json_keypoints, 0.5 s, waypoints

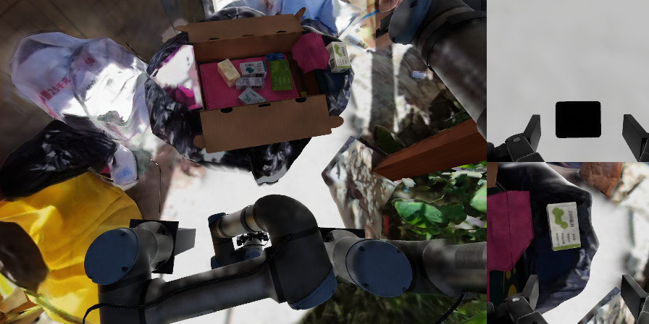R 621 -399 684, 36 16 -92, 13 -98 -12, 78. L 36 -28 72, 26 2 -97, 22 -98 3, 76. Camera 83 -10 1201, 27 3 -96, 4 -100 -2
{"right": {"points": [578.3, -418.6, 794.2, 614.8, -350.7, 690.0, 627.8, -446.9, 677.8]}, "left": {"points": [4.4, -31.2, 187.3, 46.0, -75.1, 73.2, 25.3, 18.4, 69.9]}}

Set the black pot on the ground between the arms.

{"right": {"points": [578.4, -418.5, 794.0, 614.9, -350.6, 689.7, 627.8, -447.3, 677.6]}, "left": {"points": [4.4, -31.1, 299.2, 46.1, -75.3, 185.1, 25.3, 18.5, 181.7]}}
